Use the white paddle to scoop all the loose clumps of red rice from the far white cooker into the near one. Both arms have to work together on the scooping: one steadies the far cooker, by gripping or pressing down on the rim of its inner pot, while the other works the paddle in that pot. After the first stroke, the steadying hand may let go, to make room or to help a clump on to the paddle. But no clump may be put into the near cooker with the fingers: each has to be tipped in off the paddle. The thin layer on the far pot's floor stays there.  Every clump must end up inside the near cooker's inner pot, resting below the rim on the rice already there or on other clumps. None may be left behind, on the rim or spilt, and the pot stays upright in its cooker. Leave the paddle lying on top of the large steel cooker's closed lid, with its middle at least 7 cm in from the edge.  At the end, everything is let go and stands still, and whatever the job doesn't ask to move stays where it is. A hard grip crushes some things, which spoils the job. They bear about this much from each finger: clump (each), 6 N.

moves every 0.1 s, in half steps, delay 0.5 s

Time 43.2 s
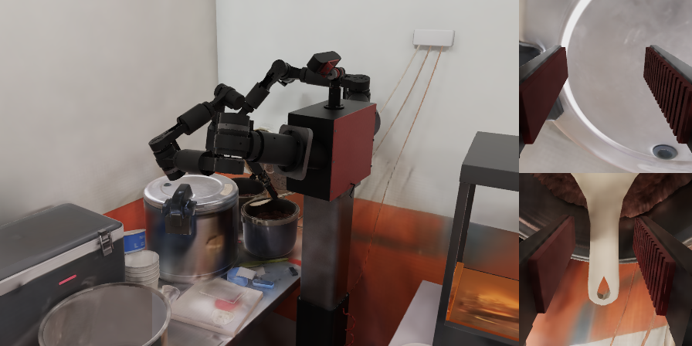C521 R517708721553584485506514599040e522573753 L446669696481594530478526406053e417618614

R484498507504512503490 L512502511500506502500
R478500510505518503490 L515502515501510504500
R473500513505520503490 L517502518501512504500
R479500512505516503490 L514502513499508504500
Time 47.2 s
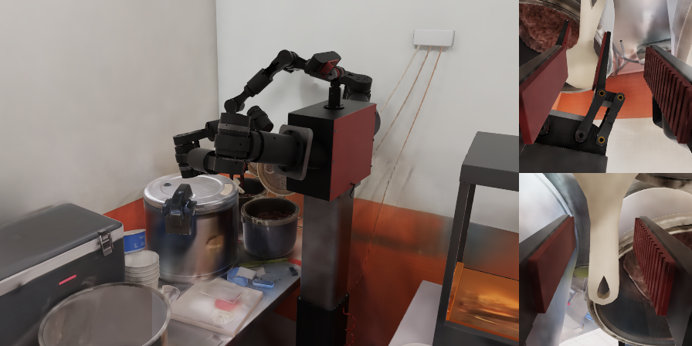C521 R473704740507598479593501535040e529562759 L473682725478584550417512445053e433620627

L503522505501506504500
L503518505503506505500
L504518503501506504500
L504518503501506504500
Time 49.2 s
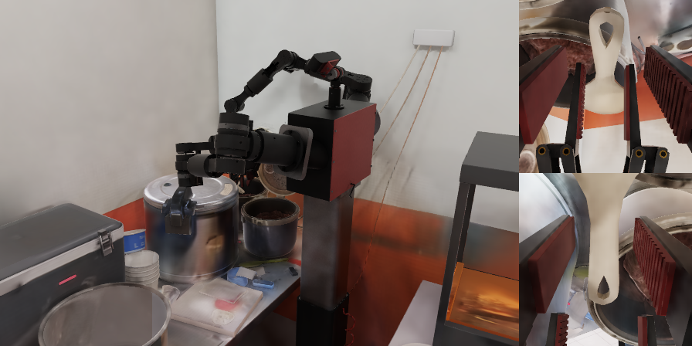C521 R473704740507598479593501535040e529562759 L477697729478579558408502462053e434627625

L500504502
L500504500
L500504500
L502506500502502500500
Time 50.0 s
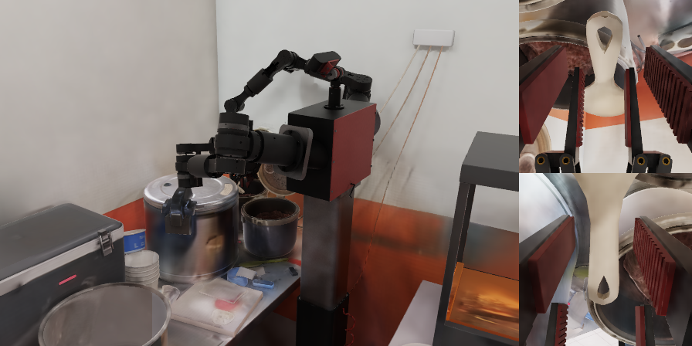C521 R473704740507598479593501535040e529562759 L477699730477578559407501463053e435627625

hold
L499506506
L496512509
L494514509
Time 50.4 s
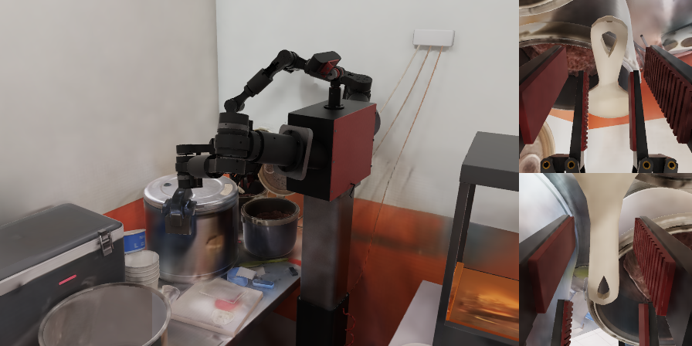C521 R473704740507598479593501535040e529562759 L477700730478577560406501465053e435628625

L496512507
L496512507
L496512507
L496510507
L497508505
L499506504
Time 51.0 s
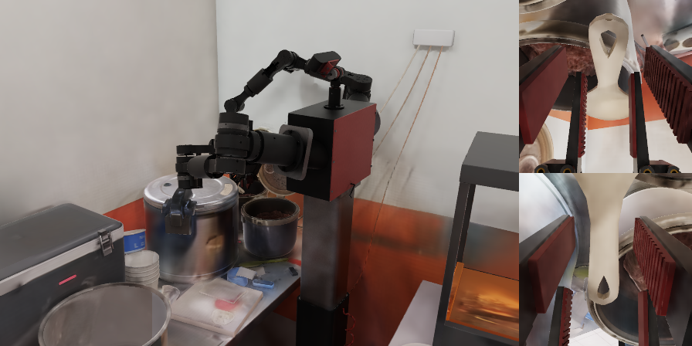C521 R473704740507598479593501535040e529562759 L476702732478577560407501464053e435628625

L499506504
L499506504
L499506504
L499506504
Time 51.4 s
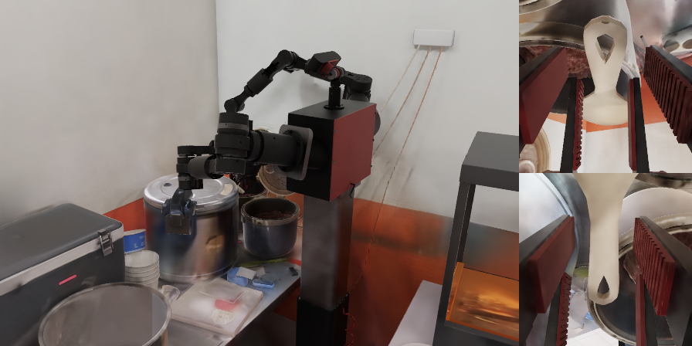C521 R473704740507598479593501535040e529562759 L475704733478577559407501464053e435629625

L497504504
L497504504
L499504504
L500504502
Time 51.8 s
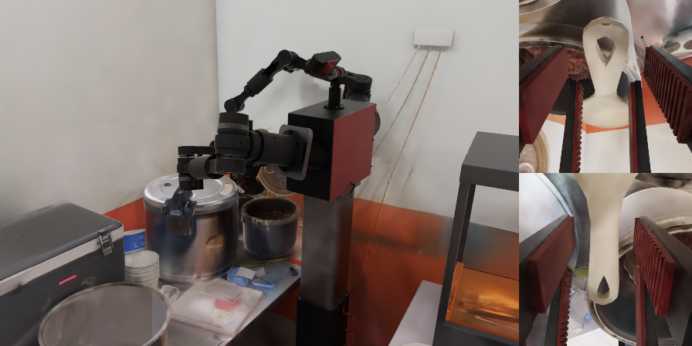C521 R473704740507598479593501535040e529562759 L475705734478577559407501464053e436629625

L500504502
L498504502e501490504
L500504502e501490504
L499502504
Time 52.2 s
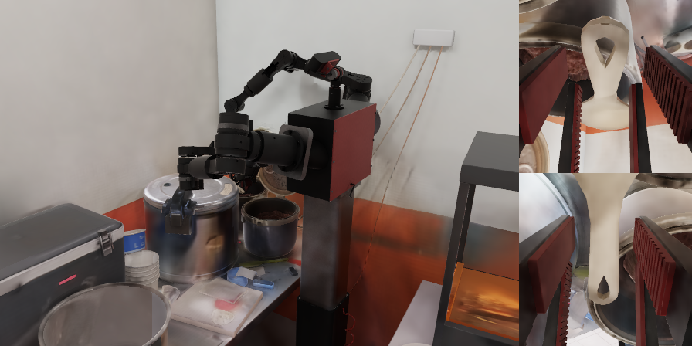C521 R473704740507598479593501535040e529562759 L475706735478577560407501464053e436630625

L499504504
L497504504
L498504502
L500502502
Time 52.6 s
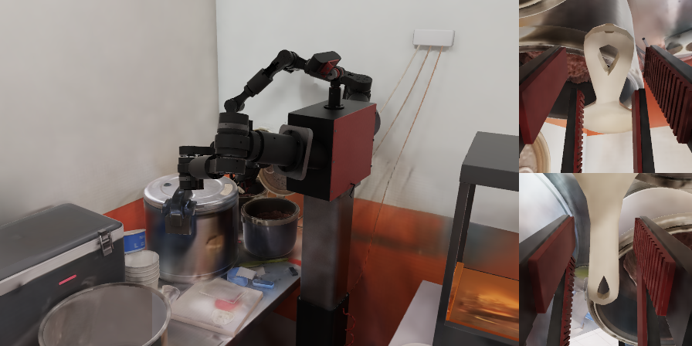C521 R473704740507598479593501535040e529562759 L476707735478577560406501465053e437629625

hold
hold
hold
hold
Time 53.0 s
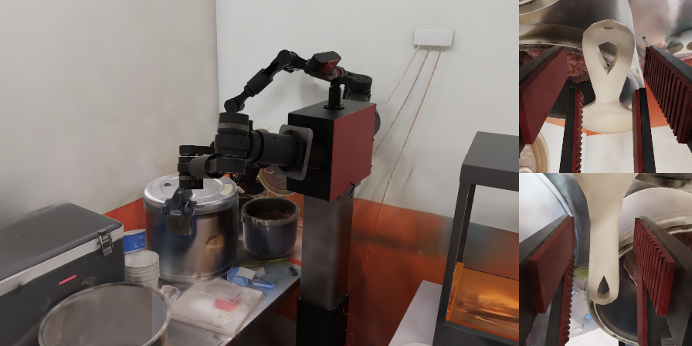C521 R473704740507598479593501535040e529562759 L475707736478577560407501464053e437629625

L500500500500500500460
L500500500500500500460
L500500500500500500460
L500500500500500500468
L500500500500500500468
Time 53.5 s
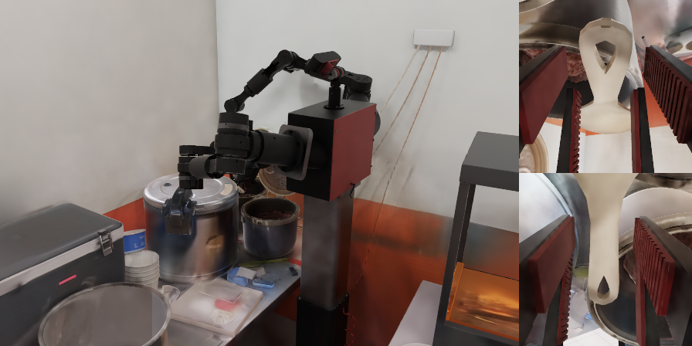C521 R473704740507598479593501535040e529562759 L474708736478577560407501464053e437629625

L500500500500500500468
hold
hold
hold
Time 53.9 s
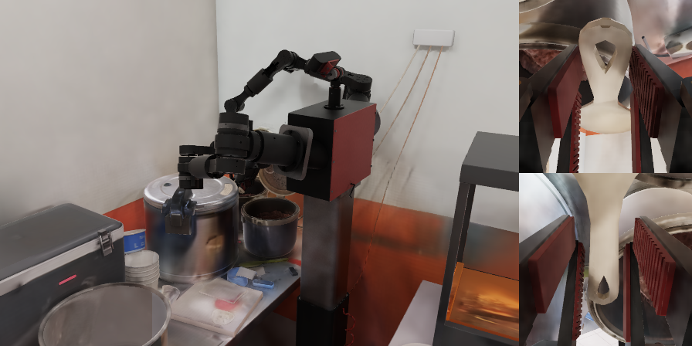C521 R473704740507598479593501535040e529562759 L474708736478577560407501464032e437629625

hold
R500496502500500500540
R500492502500500500540
R498482508502500500540
R498476512502500500526
R495472513502500500510
R498474512
R496482509
R497488516502498498500
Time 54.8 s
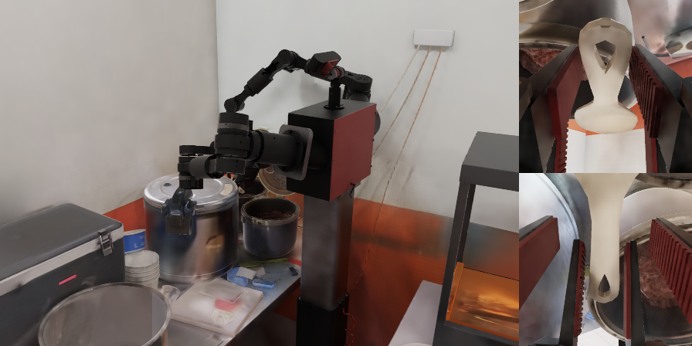C521 R473703741506598479594501535068e529562759 L474708736478577560407501464032e437629625

R497488524
R494488527504498501500
R494490527504498501500
R496490528504496499500
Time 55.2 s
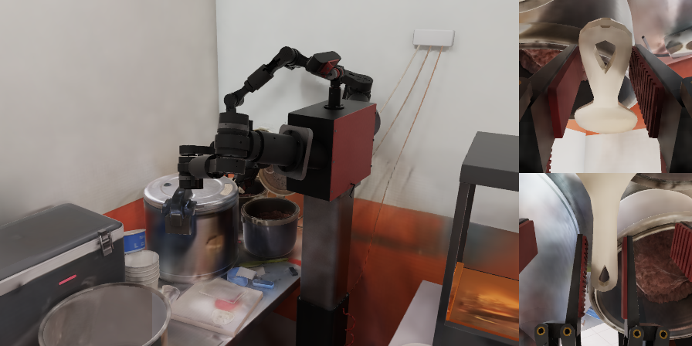C521 R472698742506598480594501535083e530559759 L474708736478577560407501464032e437629625

R496488530
R496488528504498501500
R498494518 Le499490504
R498496520504498499500 Le499488504
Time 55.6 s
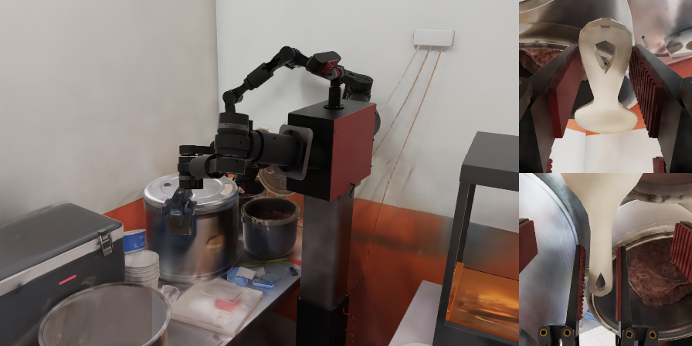C521 R472696747507598482593500536083e531559759 L474708736478577560407501464032e437629625

R497494526
R494494527504498501500
R496494530506496499500
R496494530506496499500
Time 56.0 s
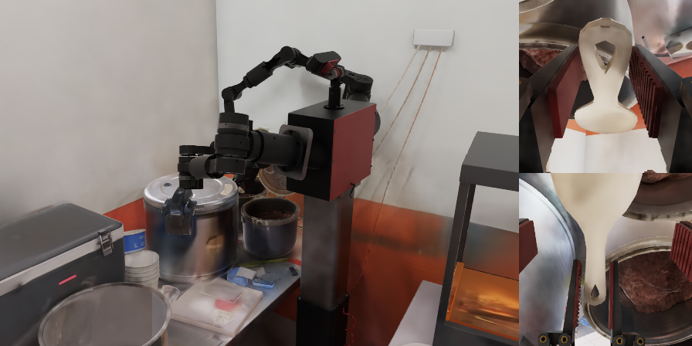C521 R471693752507599484592499538083e531559759 L475708736478577560407501464032e437629626

R496494530
R496496530504498501500
R497496526504498499500
R498498520504498499500 L500492508501492488490
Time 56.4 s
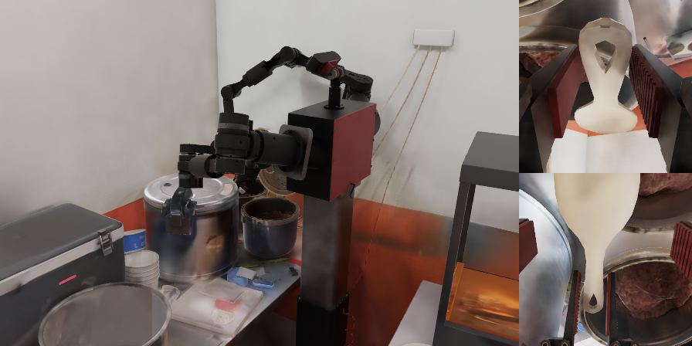C521 R470692757508599487592498539083e531559759 L475708736478577560406501465032e437628626

R497502516 L505486517501482476490
R497502514502498500500 L504482521502478472490
R497502514502498500500 L506482522502478472490
R499504514502498498500 L504484521502480470490
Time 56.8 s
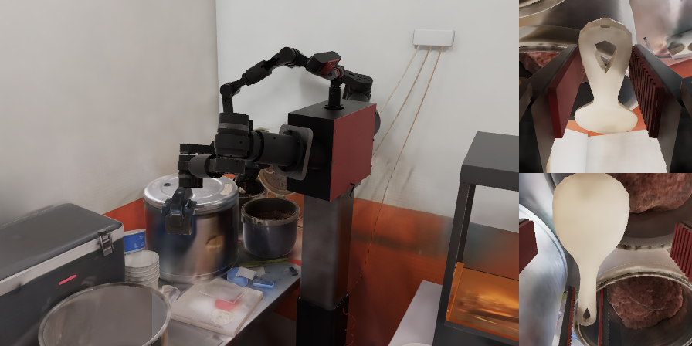C521 R469691763508599491591497541083e531560760 L475708736478577560406501465032e437628626

R499504516504498499500 L506484520502480470490
R499504516 L504484519502478472490
R499502514502498500500 L504482521502478472490
R497502514502498500500 L506482522502480470490
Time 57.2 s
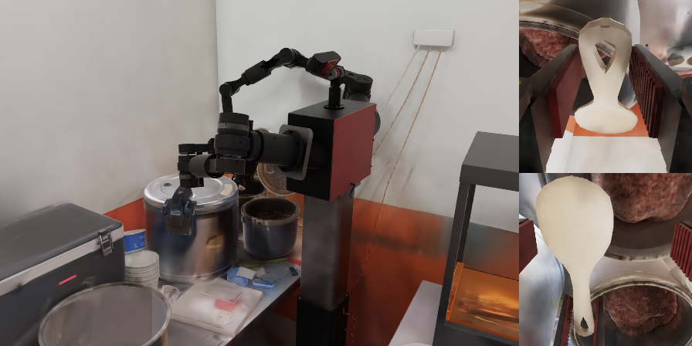C521 R468691766508599493591496542083e530561760 L475705739483580558413515453032e436628626

R497502516504498499500 L506484520502480470490
R499504516 L506484520502478470490
R499504514502498500500 L506484520502478472490
R499504514502498500500 L506484522502480472490e496496499
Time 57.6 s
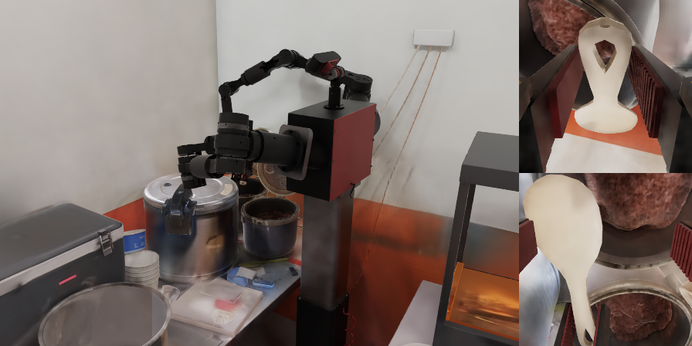C521 R468691769509599495590494543083e530562760 L476702743491581557427534441033e436628625

R499502514504498499500 L506484522502480472490e494498499
R497502514 L502482521502478472490
R497502514502498500500 L504482521502478470490
R499504514502498500500 L504484519502480470490
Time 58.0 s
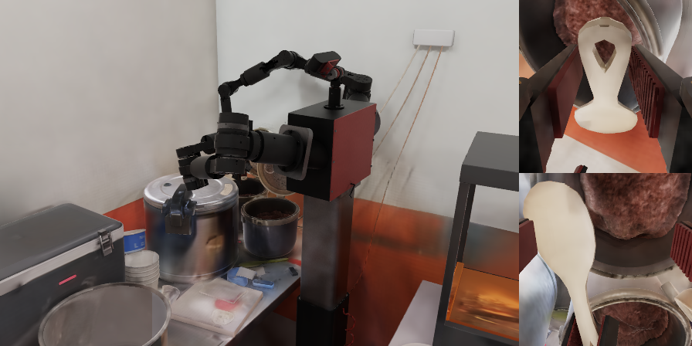C521 R468692772509600497589493544083e529563760 L477698748500581558446549432033e436630625

R499504514504498499500 L504484519502480472490
R499504516 L506484520502480472490
R497504514502498500500 L506482522502480470490
R499504514502498500500 L506484522502478470490
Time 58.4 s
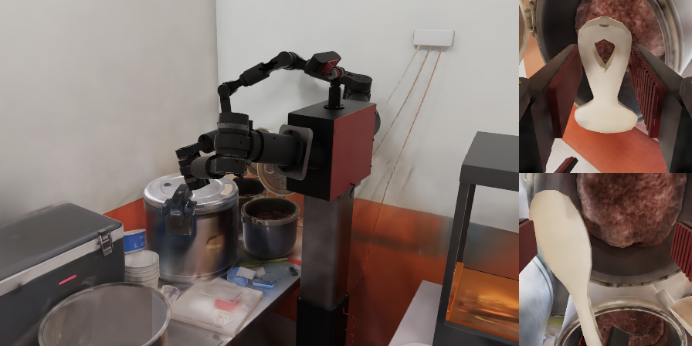C521 R467692775509600499589492545083e528564760 L479694752508579560470560426033e436630624

R499504516504498499500 L506484522502478472490
R497504516 L506484520504480472490e497504495
R497504514502498500500 L504484519504480472490e493504494
R500502508 L504492511501490484490
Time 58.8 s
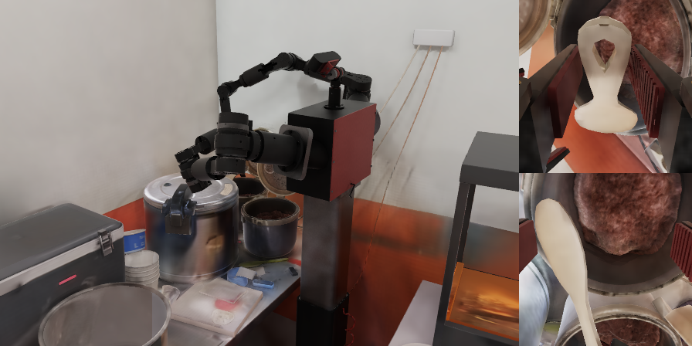C521 R467693778509600501588491547083e528565760 L479690757517575564498565424033e436633623

R500502508502498500500 L502492511501490486490
R498502510 L503488513502486480490
R498502510502498498500 L501490513502488482490
R498502510 L502492511501488484490
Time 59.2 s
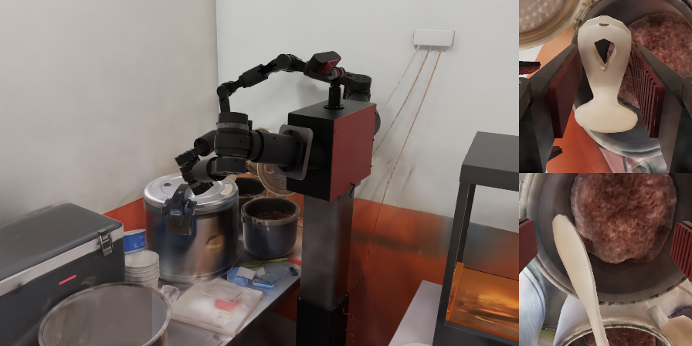C521 R466693781509600503588490547083e527566760 L482687761522570568522564427033e436634622

R500504508 L504490511501488484490
R500504508502500500500 L504492511501490486490e498496500
R499502506 L502494511501490488490e496494501
R499500506 L500496508500492490490
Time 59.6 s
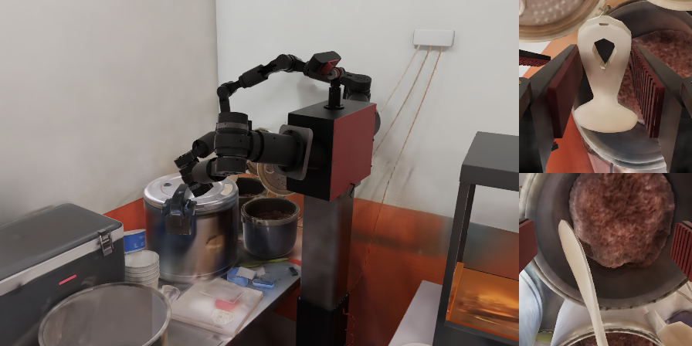C521 R466694783509599504587490548083e527567760 L481685763524566571537561430033e435636621

R499502506502498500500 L500492508500494490490
R499502506 L503492507500494490490
R501500504 L501494506502492490490
R501500504 L501496506502494492490
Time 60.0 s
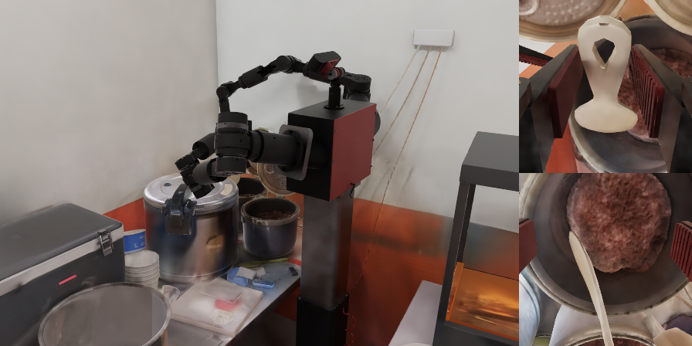C521 R466694784509599506587489549083e527568760 L483683766526563573550556434033e436637621

R499502504 L501498504501496494490
R499502504 L503496505501496494490
L501496504501496494490e492490500
R499500504502500498500 L504496503499496494490e491488502
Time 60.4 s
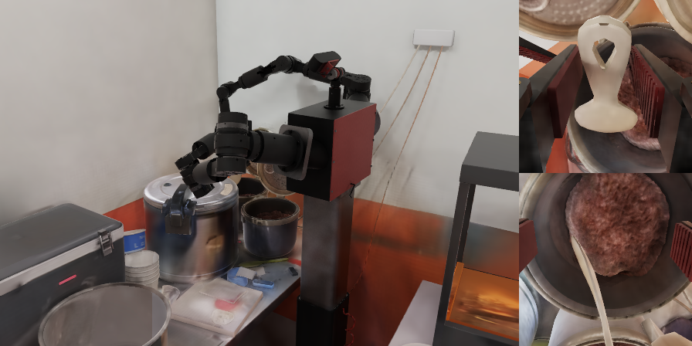C521 R466695785509599506586489549083e527568760 L482682767526561575557553437033e436637621

L502496502
R500502502 L499496504501496496490
L499496504501496494490
R501502504 L501498504501496496490
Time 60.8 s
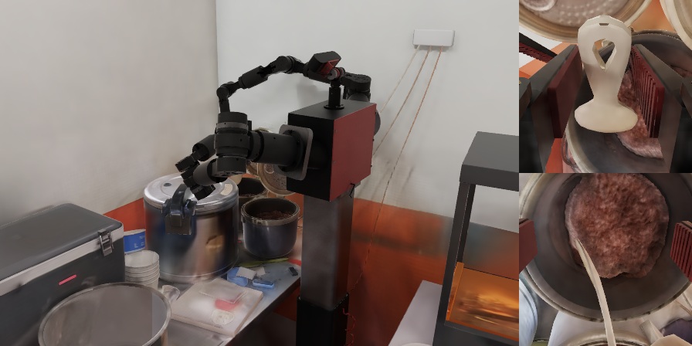C521 R465695786509599507586489549083e527568760 L483681768526559576562550440033e436638621

R501502504 L501498504501496494490
R499500504502498500500 L501498504501498494490
L501496504499496494490e494490501
R500500502 L501496504499496496490e493488503
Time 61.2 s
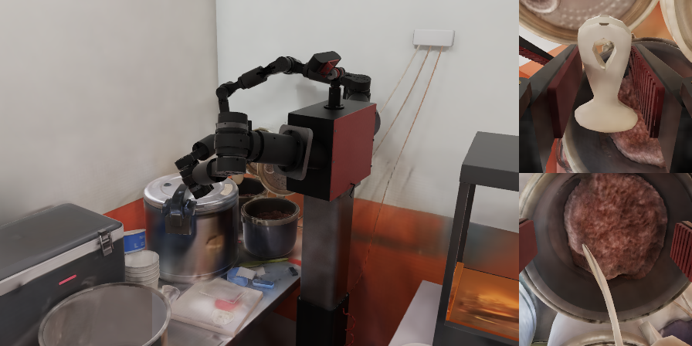C521 R465695787509599507586488549083e526569760 L483680769526558577566548442033e436637621

R499502504 L499496504500496498490
hold
hold
hold
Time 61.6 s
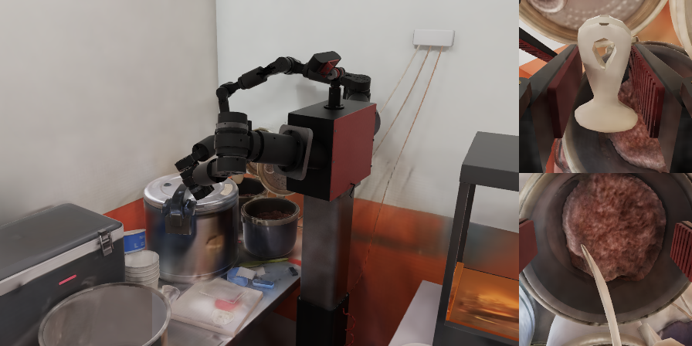C521 R465695787510599508586488549083e526569760 L483680770527556578569545444033e436638620

hold
hold
R493508496499510504465 L502512502502502500490
R485516495498518510465 L504522503502502502490
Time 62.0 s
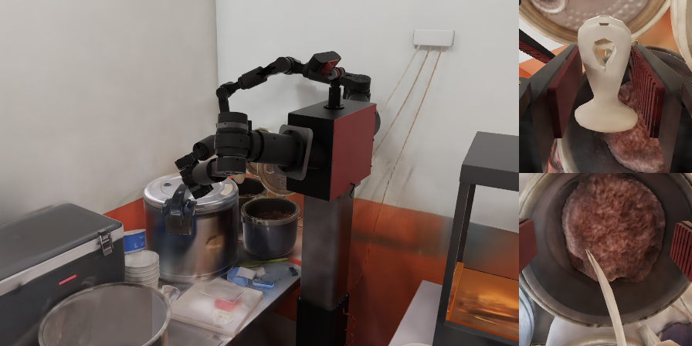C521 R465695788509599508586488550083e526569760 L483679770526556579572543445033e436637621

R482520496498520510472 L504526503499502504490
R482520496500520510492 L504524503
R480522496499520512506 L503524505499502504490
R485520495498520510500 L504524503
R484520497498520510500 L504526503501502504490
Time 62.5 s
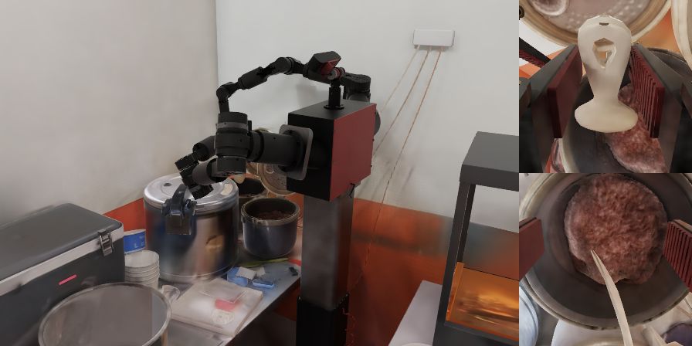C521 R464696788508599508588489546067e526569760 L483680771526555579571544445033e436638621

R481522494498520510500 L503526505e501494504
R485520495498520510500 L504526503501502504490e499490506
R482520496500520510500 L501522504501502506490
R482522496500522510500 L501524504
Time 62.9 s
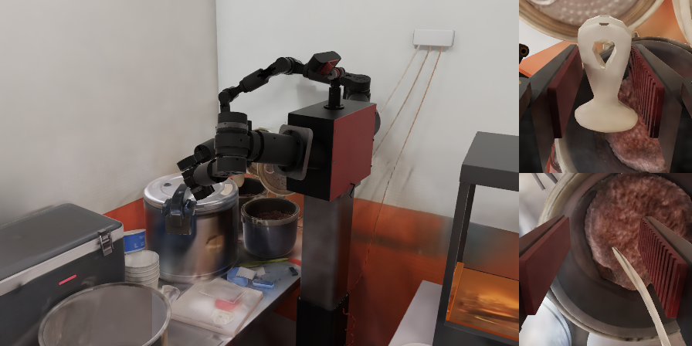C521 R460701786501600507595497532046e527570761 L483685772526556579569546444033e438638621

R483520494498520510500 L504524503500502502490
R483520494498520510500 L504524503501504504490
R483522494499520512500 L504526503
R485520495500518510500 L504526503499502504490
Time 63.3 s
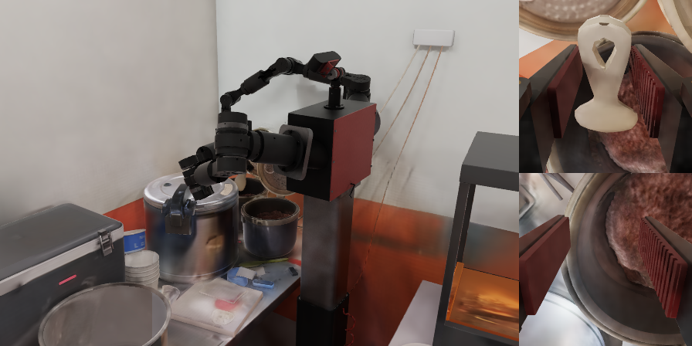C521 R456705786494600506599506515046e527570762 L484691772525557578567549443033e439638622

R493512496499510504500 L502516502e503490507
R492510498499508504500 L502512502
R490514498499512506500 L502514502
R491518496499512506500 L502518502
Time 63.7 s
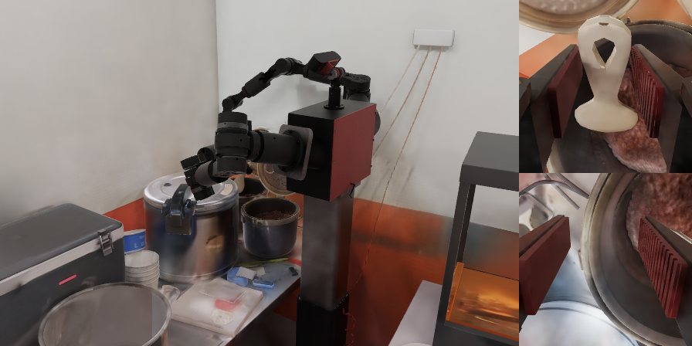C521 R452709785487599507599513501046e527571762 L484695773525557579565551443033e440638623

R491516496499510506500 L502518502502500502490
R496514497499506504500 L504516501
R500514500 L502516500e501490506
R500512500 L502514500e498486508
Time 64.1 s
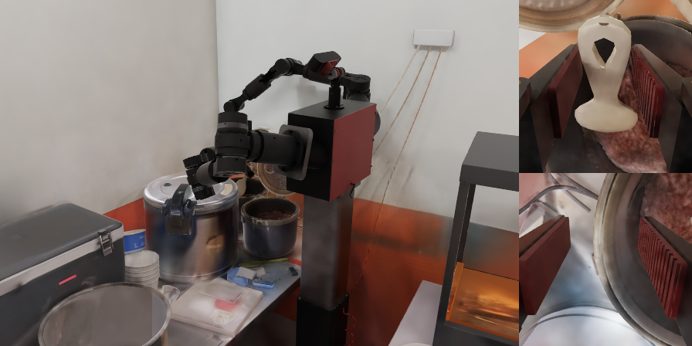C521 R449711785483598507598518491046e526571761 L485699774525557578563551442033e442638624

R500510500 L498512502
R500510500 L500510502500502502490
R500510500 L500510500
R498506500 L500506500
